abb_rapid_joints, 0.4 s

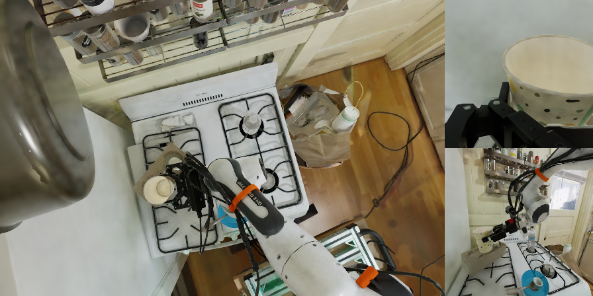R joints 18 8 2 -129 100 128 44, 534 366 244, 21 91 -35, 98 -22 2, 78. Camera 474 177 1232, 10 -5 -99, -42 -91 0
MoveAbsJ [18.1,8.2,2.3,-129.2,99.7,128.0,43.9], vmax, fine, tool0;
g_MoveTo 78.1;

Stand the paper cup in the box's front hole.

MoveAbsJ [19.4,12.8,3.4,-123.2,100.4,129.4,46.3], vmax, fine, tool0;
g_MoveTo 77.8;
